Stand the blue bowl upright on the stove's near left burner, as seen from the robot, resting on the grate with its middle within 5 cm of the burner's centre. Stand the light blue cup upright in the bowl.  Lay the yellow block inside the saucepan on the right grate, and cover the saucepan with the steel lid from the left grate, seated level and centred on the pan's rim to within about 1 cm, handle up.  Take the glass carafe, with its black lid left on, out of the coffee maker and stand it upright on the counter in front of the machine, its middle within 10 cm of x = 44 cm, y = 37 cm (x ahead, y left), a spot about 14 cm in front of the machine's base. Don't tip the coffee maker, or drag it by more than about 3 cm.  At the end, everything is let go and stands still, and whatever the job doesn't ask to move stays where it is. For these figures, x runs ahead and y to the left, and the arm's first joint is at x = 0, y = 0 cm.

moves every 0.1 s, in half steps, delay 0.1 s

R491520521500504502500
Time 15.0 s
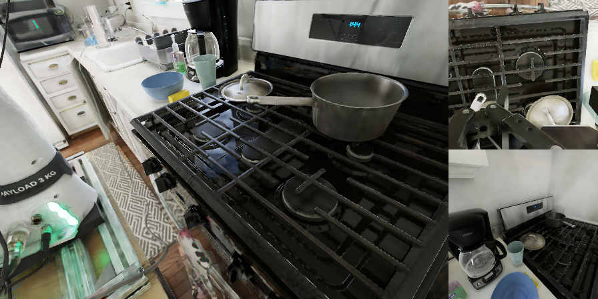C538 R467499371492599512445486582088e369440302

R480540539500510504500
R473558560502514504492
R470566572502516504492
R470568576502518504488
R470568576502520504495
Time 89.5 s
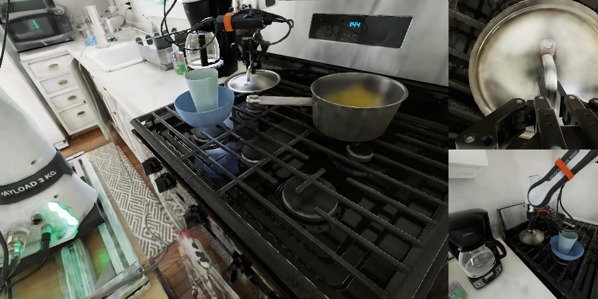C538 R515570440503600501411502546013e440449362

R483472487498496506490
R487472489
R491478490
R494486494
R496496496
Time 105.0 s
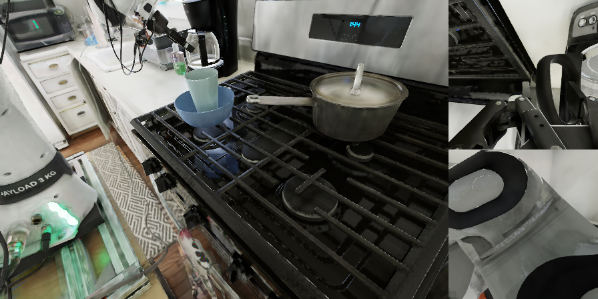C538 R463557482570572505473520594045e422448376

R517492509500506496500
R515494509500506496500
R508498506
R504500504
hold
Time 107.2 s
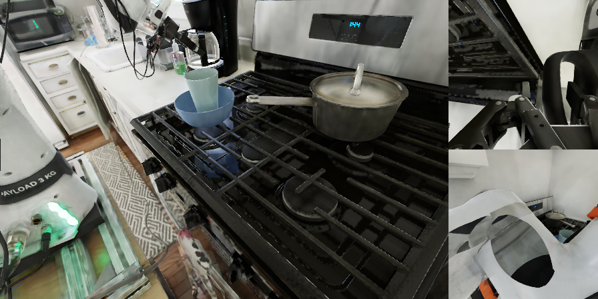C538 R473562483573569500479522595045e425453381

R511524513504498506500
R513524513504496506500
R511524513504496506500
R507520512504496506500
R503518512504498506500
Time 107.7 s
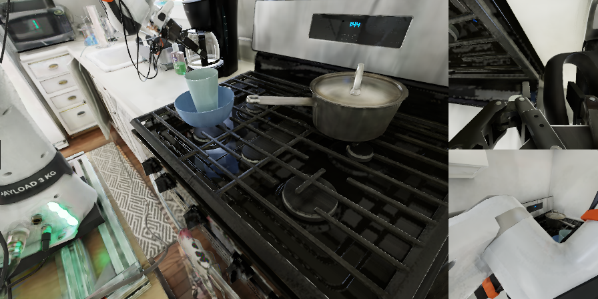C538 R475564483573568500479522595045e426454381

R501514512504498506500
R499514514502498506500
R499514514502496506460
R499514512502496506460
R499512510502498506460
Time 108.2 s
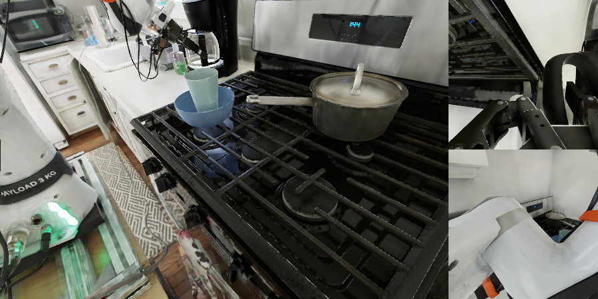C538 R475565483573569501479521595038e426455382

R502508506502498504467
R502504504500498502478
R500502502500498502480
R500502502500498500480
R498502500500500500480
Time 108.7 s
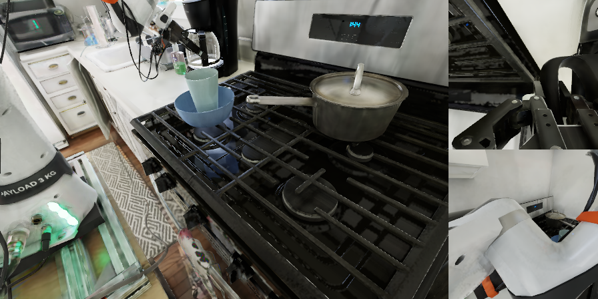C538 R475566484571570502478520595021e427455382

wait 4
R496498498
R494494496
R494494496
R494494496
R494494496
R494494496
R494494496
R496494494
R500494494
R502494492
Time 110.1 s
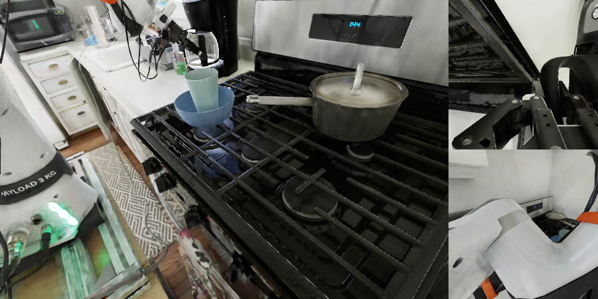C538 R474566485571570503477520595021e427455382

R502492492
R502494492
R502494492
R502494492
R502494492
R502494494
R502494494
R483492475498484498490
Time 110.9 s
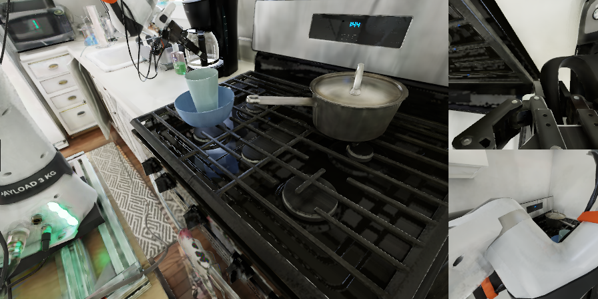C538 R474566484571570502477520595021e426454381

R461490454500468498490
R442490439500452500490
R432490428500444500490
R437492415502442500490
R445492407504442500490
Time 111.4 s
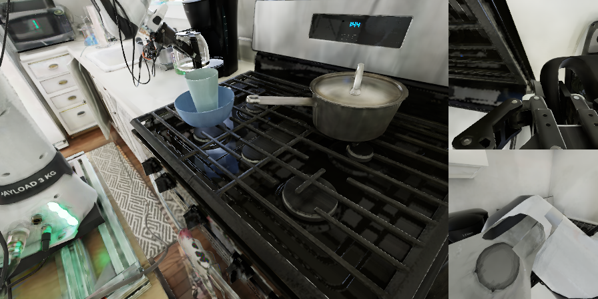C538 R467565477570570516459521589021e423447373

R453496407506442500490
R459500406506442502490
R466516426508446502490
R473524449508452502490
R478524473508462502490
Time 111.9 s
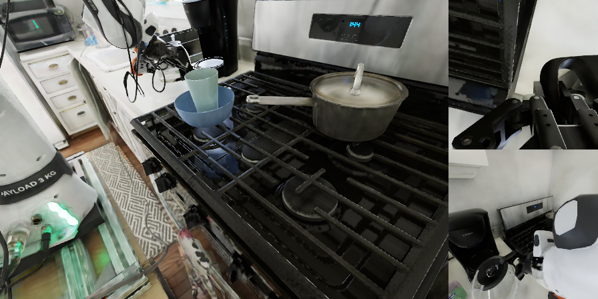C538 R460569460560569540430521568021e418438360

R482526497506474504490
R487522513506484506490
R489522523506490506490
R492522527506492506490
R494524526506494506490
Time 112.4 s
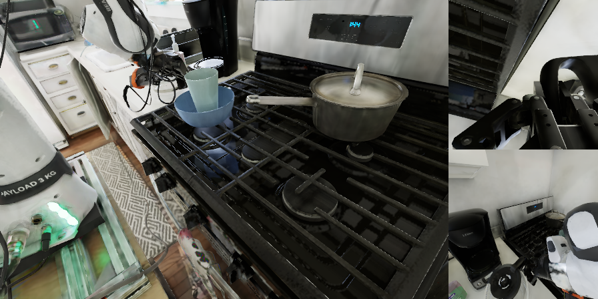C538 R458574455555568549422522559021e419438359

R498522526506494506490
R502522528506496504490
R504520530506496504490
R504516532506496504490
R504510532506496504490
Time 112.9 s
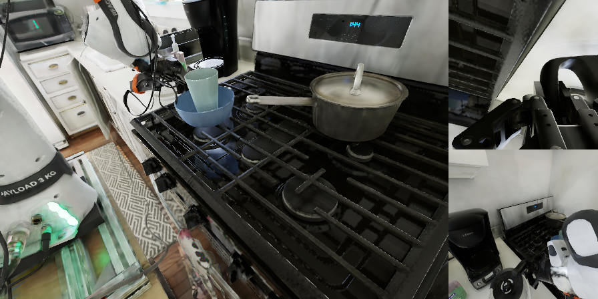C538 R457578454553568550420521557021e421439361

R506504534506498504490
R506502534506498502490
R506502534506498502490
R504502534506498502490
R504504530506498502490
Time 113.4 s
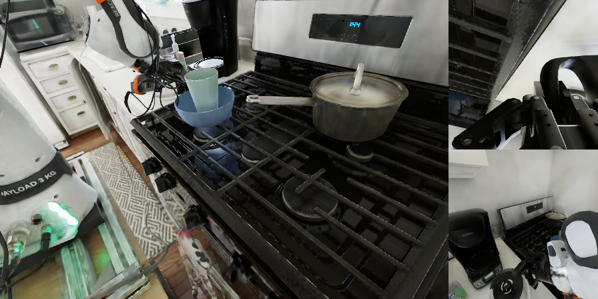C538 R457578455553568551420520556021e422439361

R501504522
R501502512
R498500504
hold
R496500496
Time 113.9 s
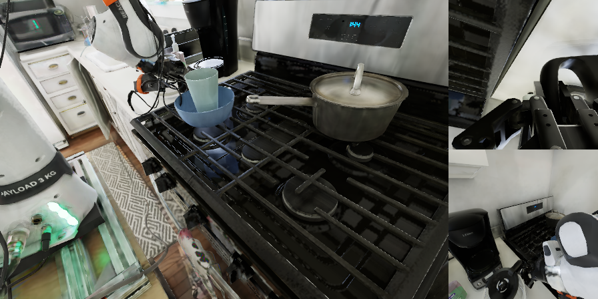C538 R458579459552567553419518557021e424441363

R496498496
R496500496
R496500496
R496498496
R498498496
R498500496
R500498494
R500500494
R500500494498500500514
R500500494498500500512
R500500494498500500512
R500500494498500500505
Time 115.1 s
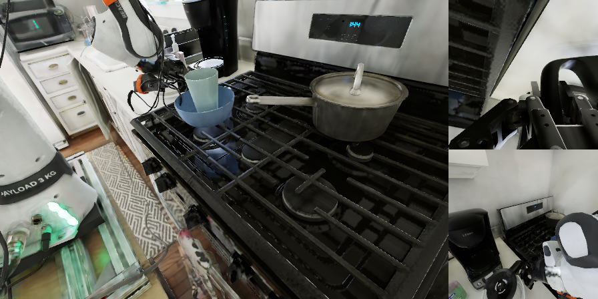C538 R458579459552567553419518556030e423441363

R500500494
R500502494
R500502496
hold
hold
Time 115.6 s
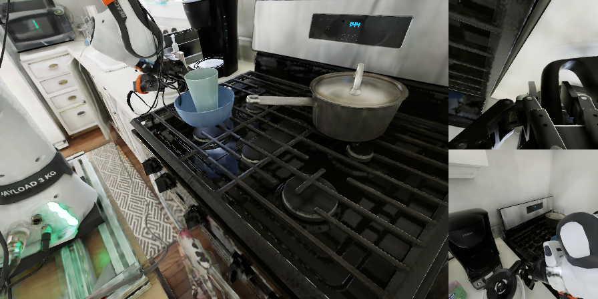C538 R458579458552567553419518556033e423440363

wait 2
R485480483
R470460468
R465438454500498500516
R469420446500498498516
R485412443500498498531
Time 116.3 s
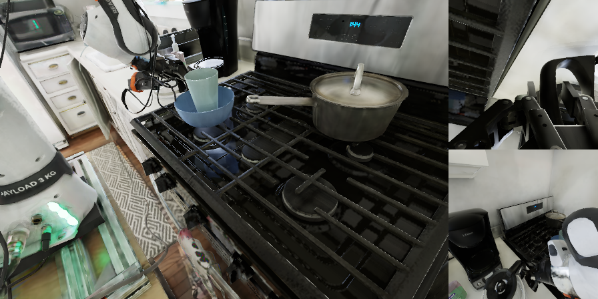C538 R455575455552568552420517557039e419438359

R497412442500498498522
R505438456500498498517
R510464467498500498512
R507486480
R503502490
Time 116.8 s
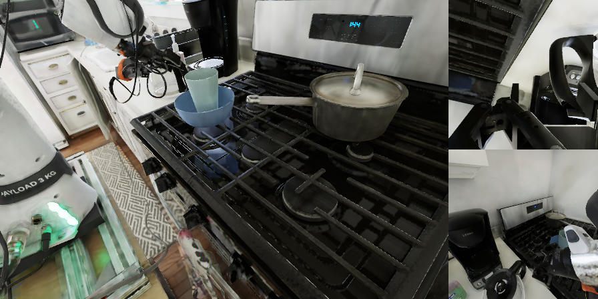C538 R453562448552567553420517557066e408432347

R504506494
R504506498
R504506498
R502504500
R500502504
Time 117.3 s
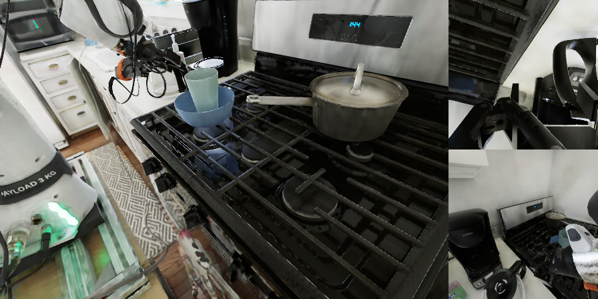C538 R454562446552567552420518557066e407431346

R498502506
R498502506
R498502506
R500502506
R502502506
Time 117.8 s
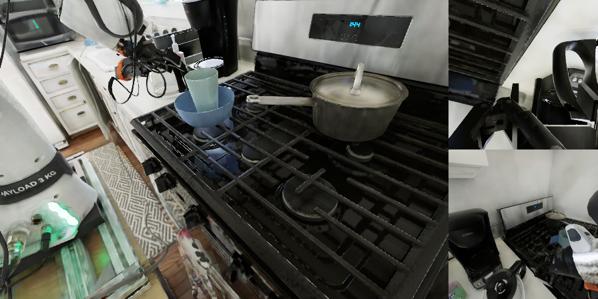C538 R454562446552568552420518557066e407432347

R502502506
R502502504
hold
hold
hold
hold
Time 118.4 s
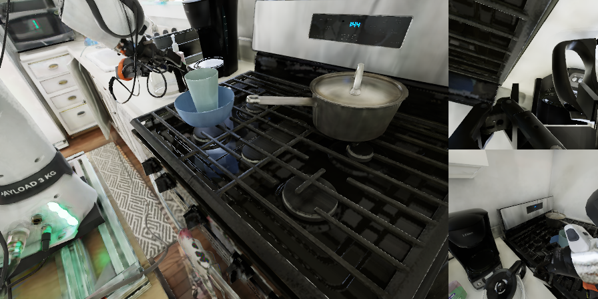C538 R454563447552568552420518557066e407432347

hold
hold
hold
hold
hold
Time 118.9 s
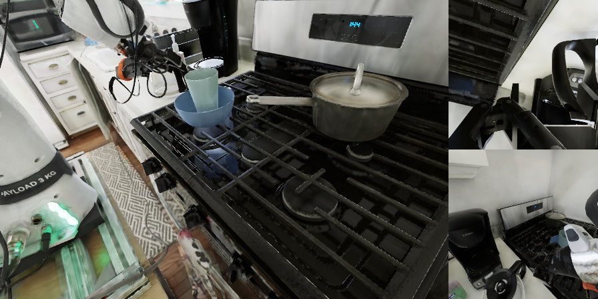C538 R454563447552568552420518557066e408432347

hold
hold
hold
hold
hold
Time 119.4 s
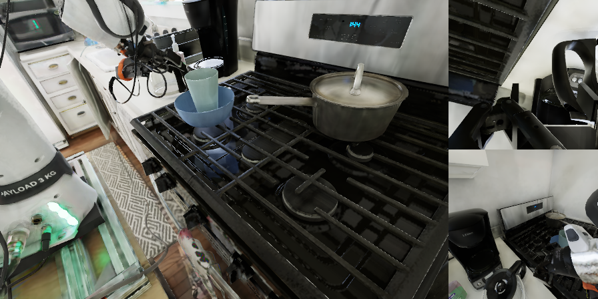C538 R454563447552568552420518557066e408432347

hold
hold
hold
hold
hold
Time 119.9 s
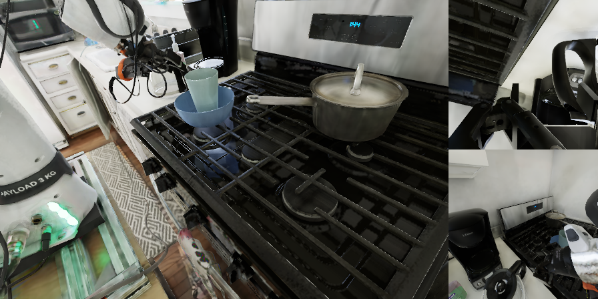C538 R454563447552568552420518557066e408432347

done
